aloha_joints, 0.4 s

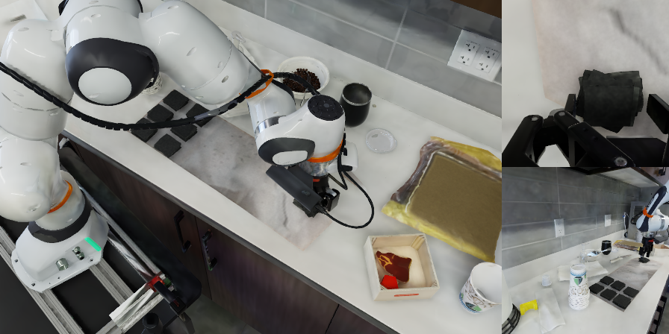R joints -32 26 -3 -123 0 149 -34, 469 -329 27, 0 -2 -100, 1 100 -2, 73. Camera -50 -661 1043, 39 41 -82, 72 -69 0
[-0.559, 0.447, -0.051, -2.143, 0.005, 2.607, -0.602, 0.86]

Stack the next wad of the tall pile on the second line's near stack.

[-0.568, 0.462, -0.042, -2.112, 0.020, 2.583, -0.625, 0.86]
